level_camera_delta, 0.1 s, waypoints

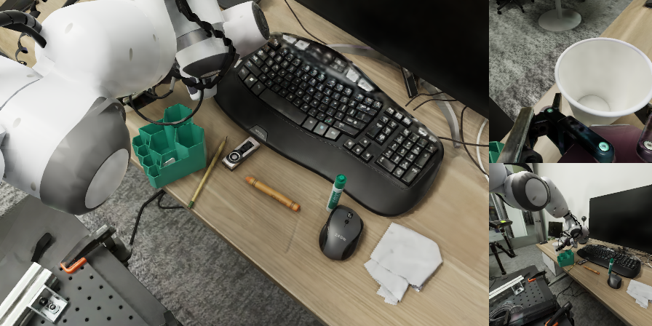R -251 820 693, -82 57 6, 10 3 100, 88. Camera 873, 0 85 53, 100 0 0

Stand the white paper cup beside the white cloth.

R495501501502498499501
